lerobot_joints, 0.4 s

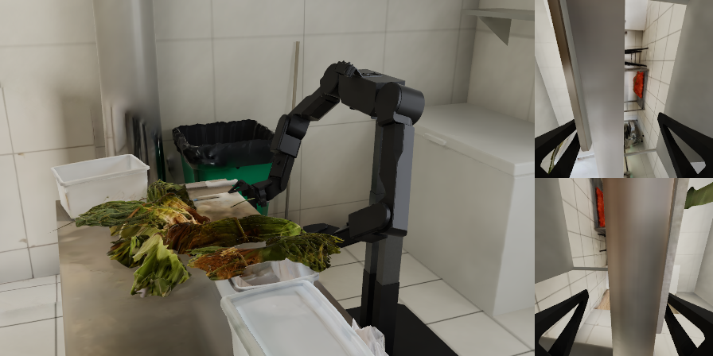R joints -20 47 83 -67 31 -50 20, 410 -313 -33, 97 21 -14, 14 1 99, 99. L joints 18 -26 -83 76 -54 32 -58, 378 95 -40, 99 -9 -14, -15 -1 -99, 99. Camera 987 1685 833, -32 -88 -34, -94 34 0
{"right_j1.pos": -20.0, "right_j2.pos": 46.8, "right_j3.pos": 82.7, "right_j4.pos": -66.6, "right_j5.pos": 31.5, "right_j6.pos": -50.4, "right_j7.pos": 20.4, "right_grip.pos": 99, "left_j1.pos": 18.2, "left_j2.pos": -26.1, "left_j3.pos": -83.1, "left_j4.pos": 76.0, "left_j5.pos": -54.5, "left_j6.pos": 31.6, "left_j7.pos": -57.6, "left_grip.pos": 99}

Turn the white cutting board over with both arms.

{"right_j1.pos": -19.5, "right_j2.pos": 44.6, "right_j3.pos": 82.4, "right_j4.pos": -62.5, "right_j5.pos": 29.7, "right_j6.pos": -51.9, "right_j7.pos": 18.2, "right_grip.pos": 99, "left_j1.pos": 18.3, "left_j2.pos": -24.6, "left_j3.pos": -82.7, "left_j4.pos": 71.8, "left_j5.pos": -53.7, "left_j6.pos": 33.6, "left_j7.pos": -56.1, "left_grip.pos": 100}
